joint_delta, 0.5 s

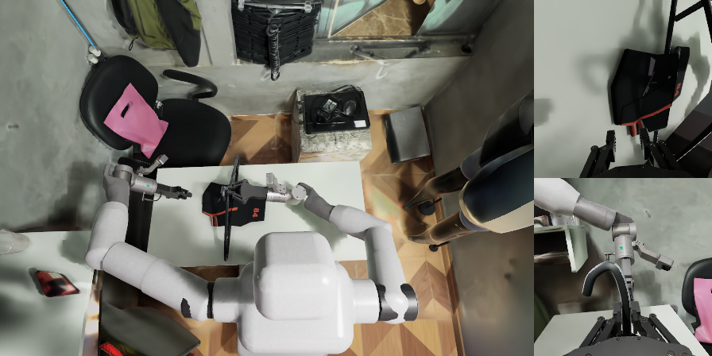R joints 44 10 -86 -59 62 -35 38, 367 214 184, 1 97 23, 100 0 -4, 11. L joints -79 66 112 -55 -78 62 -68, 374 394 83, -1 -69 -72, 5 -72 69, 30. Camera 15 54 1277, 34 2 -94, 1 -100 -2

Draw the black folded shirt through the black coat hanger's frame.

R538549512382500559447489 L470498543506485494494501
